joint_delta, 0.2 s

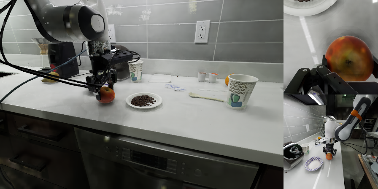R joints -17 12 20 -139 -9 150 -72, 492 37 29, 0 1 -100, -99 13 0, 70. Camera 54 -340 275, 83 39 -41, 42 -91 -3

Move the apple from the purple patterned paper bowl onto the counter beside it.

R500498500500501498499518
